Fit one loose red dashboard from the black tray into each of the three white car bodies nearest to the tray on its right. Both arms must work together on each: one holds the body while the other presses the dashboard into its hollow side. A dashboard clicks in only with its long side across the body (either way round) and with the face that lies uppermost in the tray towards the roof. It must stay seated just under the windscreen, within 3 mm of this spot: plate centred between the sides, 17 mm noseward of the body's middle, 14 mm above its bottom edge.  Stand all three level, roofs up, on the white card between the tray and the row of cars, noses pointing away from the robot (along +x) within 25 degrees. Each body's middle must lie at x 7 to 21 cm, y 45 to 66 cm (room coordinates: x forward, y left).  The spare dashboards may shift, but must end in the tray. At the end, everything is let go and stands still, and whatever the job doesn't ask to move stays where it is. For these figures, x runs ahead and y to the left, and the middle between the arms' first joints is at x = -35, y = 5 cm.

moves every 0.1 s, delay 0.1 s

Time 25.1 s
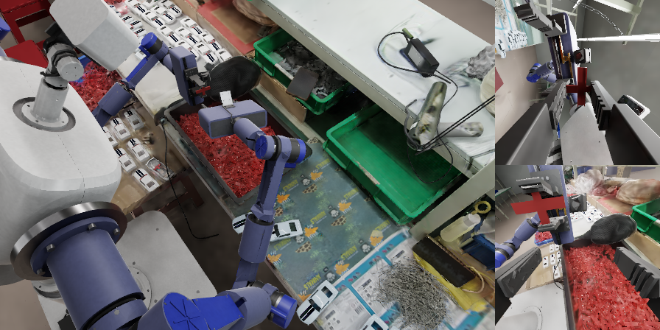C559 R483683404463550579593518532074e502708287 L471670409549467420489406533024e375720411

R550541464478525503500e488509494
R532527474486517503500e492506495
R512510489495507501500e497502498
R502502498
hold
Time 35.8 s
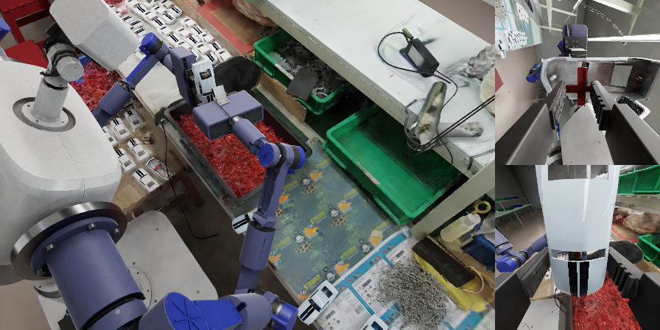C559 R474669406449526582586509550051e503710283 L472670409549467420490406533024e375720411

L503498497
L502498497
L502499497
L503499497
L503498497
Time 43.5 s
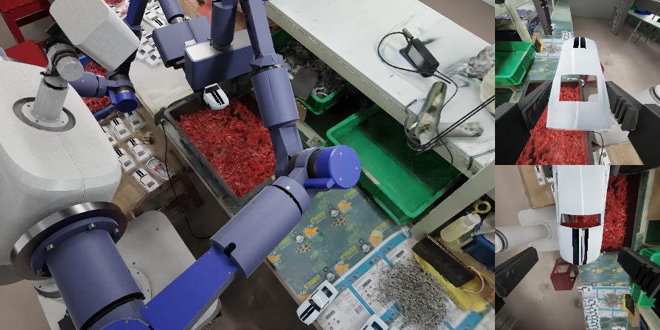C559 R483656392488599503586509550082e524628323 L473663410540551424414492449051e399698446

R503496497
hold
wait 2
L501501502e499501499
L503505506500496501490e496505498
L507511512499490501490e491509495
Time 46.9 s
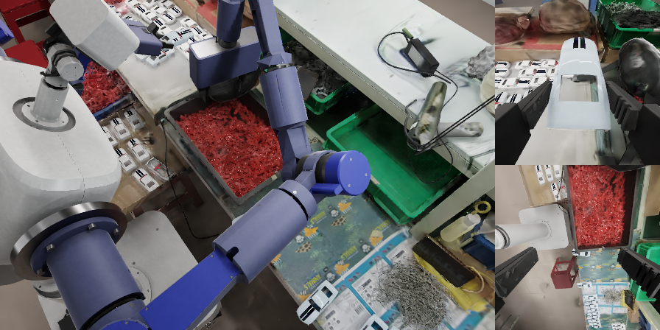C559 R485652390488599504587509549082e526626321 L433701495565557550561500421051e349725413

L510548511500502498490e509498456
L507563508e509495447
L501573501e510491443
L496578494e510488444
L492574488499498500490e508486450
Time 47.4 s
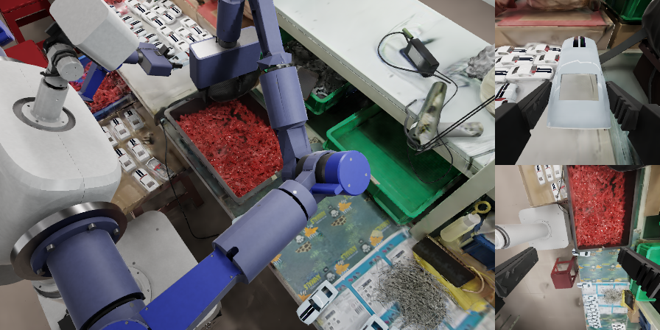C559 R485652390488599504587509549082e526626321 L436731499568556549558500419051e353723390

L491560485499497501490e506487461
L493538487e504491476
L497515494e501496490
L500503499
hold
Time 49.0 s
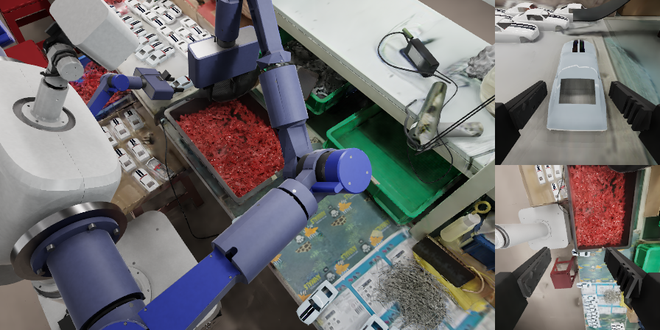C559 R485652390488599504586509550054e526624321 L433752494566557550560500420064e354718376

hold
L501484500e504500501
L500449499e512500504
L495425496e518500507
L492438495e516499506
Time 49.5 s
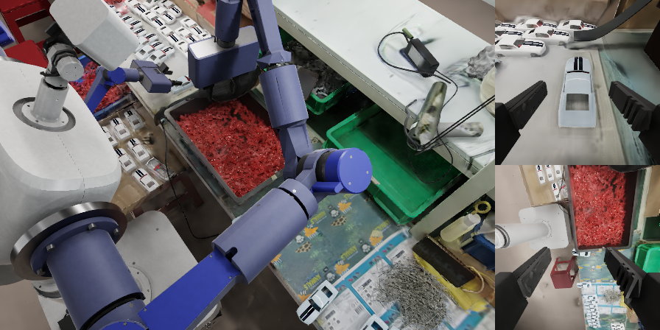C559 R485652390488599504586509550054e526624320 L432738494566557550560500420064e356718377

L496473497e508500503
L500495499
hold
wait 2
R502502502e499501501
R505506509502500500500e499507502
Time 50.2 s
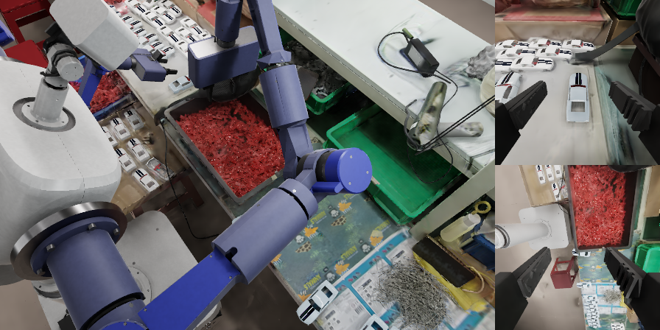C559 R485652390488599504586509550054e526625321 L431727493566556550560500420064e360718378

R509511517504500501500e498515503
R514517524505500501500e496522505
R519524530506500501500e494528506
R524532533506500501500e492534505
R529539532506500500500e491538505
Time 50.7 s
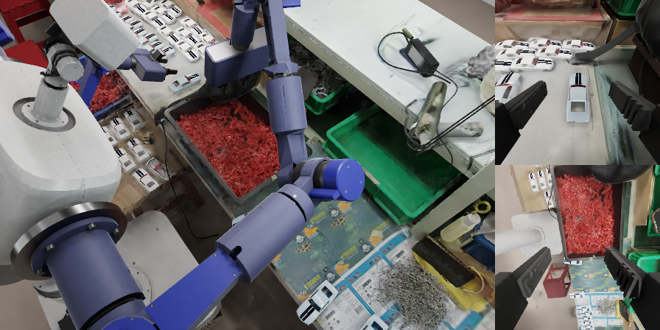C559 R493661402487598512586505551054e525635322 L431727493566556550560500420064e360718378

R533547529505500499500e489541504
R536554524503500498500e486542503
R538561518500500497500e483542502
R537568510498500497500e482541501
R534571501497499497500e481541499
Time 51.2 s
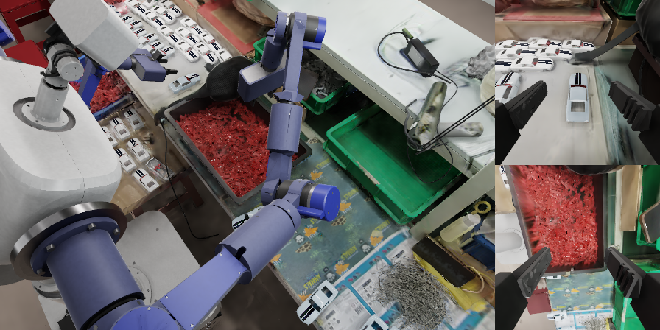C559 R513688415492598518585498552054e518655324 L431727493566556550560500420064e360718378

R531573493495498496500e481538497
R526572487493498496500e481534497
R521567482492497497500e481529497
R515559480492496498500e483525497
R510548481493496498500e486521496
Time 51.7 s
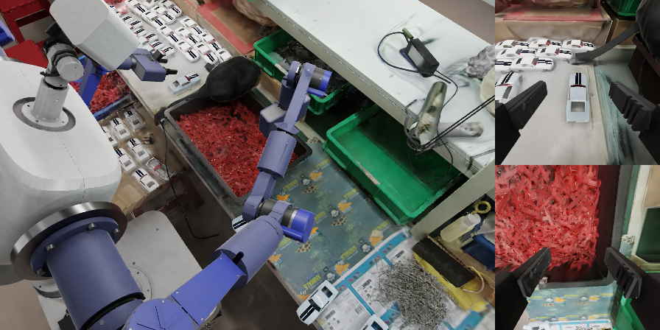C559 R528724409498600507582498557054e509673322 L431727493566556550560500420064e360718378

R505536485495497499500e489516497
R502521490497499500500e494510497
R500508496e498504499
hold
hold
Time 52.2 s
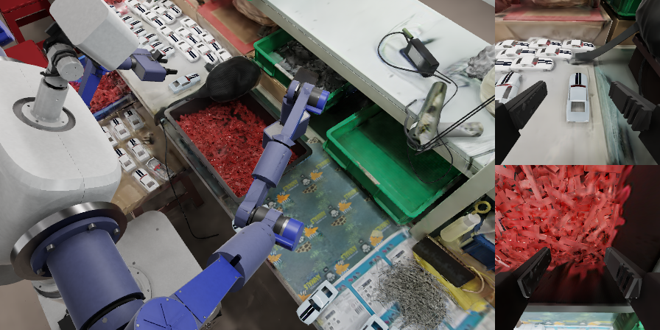C559 R530737404499600500580500559054e504679321 L431727493566556550560500420064e360718378

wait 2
R501505500500505499500e495504500
R501517500501517499500e484511502
R501527497501525500500e477515503
R500524495500520501500e480511503
R499512497499509501500e491504502
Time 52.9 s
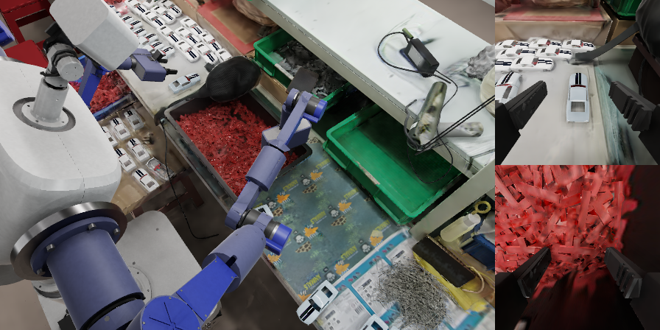C559 R531745403500600501593500538054e499682322 L431727493566556550560500420064e360718378

R499503499
hold
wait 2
R500501500e500501500
R500504500e500501499
R500504500e500501499
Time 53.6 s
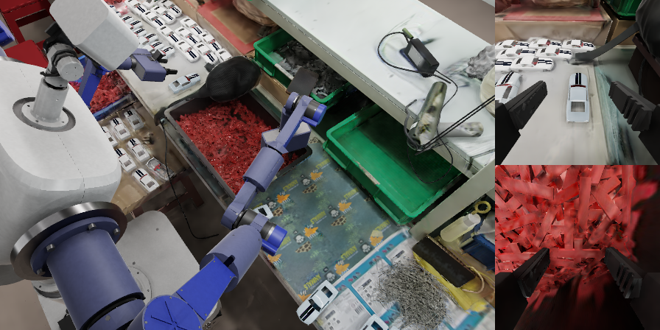C559 R531747402500600500594500533054e497683322 L431727493566556550560500420064e360718378

R500503500e500501499
hold
hold
hold
hold
L499495498500500500472
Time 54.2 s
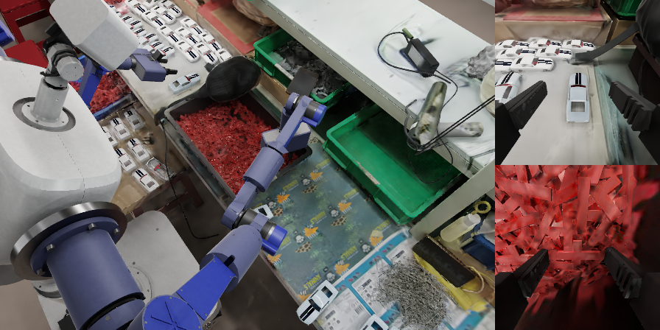C559 R531747402500600500595500533054e497683323 L431727493566556550560500420064e360718379

R500502500 L499491496500500500472
R500502500500500500478 L500489495495502499483e490507517
R500501500500499500478 L500489494491504498495e488512530
R500501500500500500487 L498493498495503499500
R500501500500500500495 L500493498496503499500
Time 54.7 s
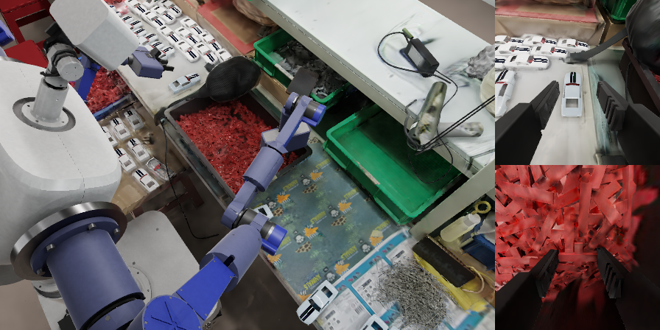C559 R530747403500600501594500533037e497683323 L430723490568559543558493419038e357721385

R500501500500500500495 L500492496494503499500
R500500500500500500495 L499492498494503498500e498505522
R500495500500500500505 L500491497493504498500e499506526
R500490500 L499489495491505498500
R500488500 L500487495490505498500
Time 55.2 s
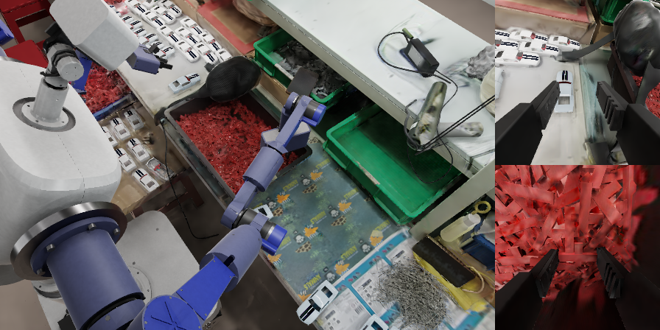C559 R530747403499600500594500533037e497683323 L430719488572562531552481417037e358723396

R500487500 L500487496490505498500
R500487500 L500486496491505497500
R500487500 L500487495491505497500
R500492500 L500492497495503499500
R501497500 L500497500
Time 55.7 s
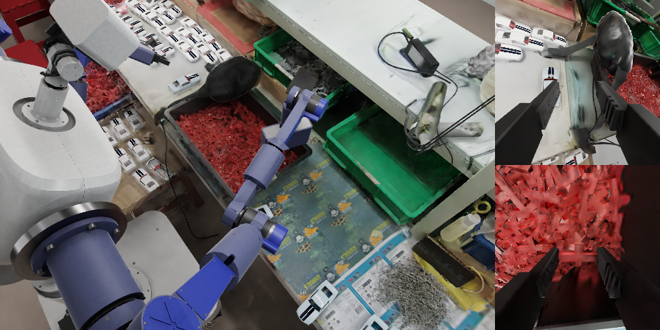C559 R530741402499600500594500533036e497682323 L430713485577563514544464418037e363724409

hold
hold
R498499503502500501500e499502499
R492495510506500502500e498506496
R484490519511501504500e496511493
R476483525517501507500e494517490
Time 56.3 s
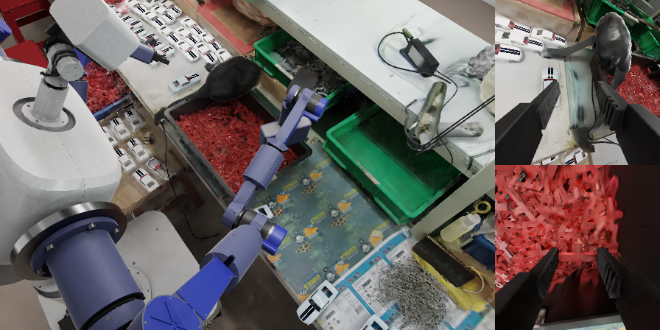C559 R528738406497600507594501533037e496684322 L430712485577563513544464418037e363724410

R469475529521501509500e492521486
R463466529524500511500e490524484
R457455526526499512500e488525481
R452446520527499513500e486526479
R448438511528497513500e485526478
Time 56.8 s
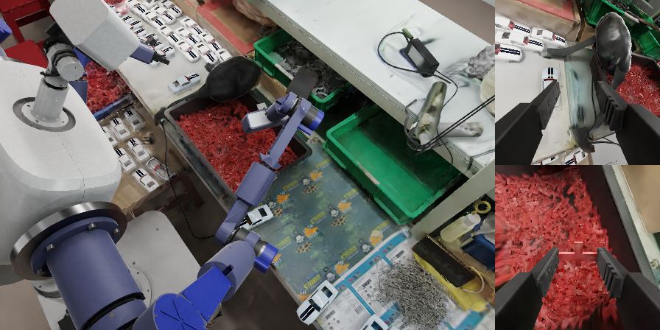C559 R509719420479586547594505533037e492695314 L430712485577563513544464418037e363724410

R447433500527496513500e484525477
R447432490525495513500e484522478
R449435483522494512500e485520479
R454442478519494510500e486517481
R461451476516494508500e488514484
